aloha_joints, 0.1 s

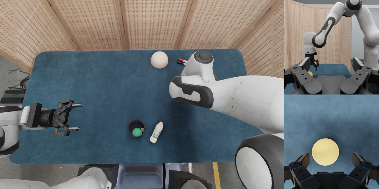R joints -4 20 13 -131 -6 149 51, 520 -161 68, -2 2 -100, -99 -13 2, 85. L joints 24 13 29 -145 -51 60 121, 278 288 277, 13 -98 17, -99 -13 0, 85. Camera 181 18 880, 34 5 -94, 11 -99 -1
[0.416, 0.233, 0.511, -2.534, -0.889, 1.045, 2.117, 1.00, -0.076, 0.350, 0.230, -2.282, -0.111, 2.599, 0.893, 1.00]

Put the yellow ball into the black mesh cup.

[0.416, 0.233, 0.511, -2.534, -0.888, 1.045, 2.117, 1.00, -0.049, 0.411, 0.202, -2.252, -0.165, 2.653, 0.938, 1.00]
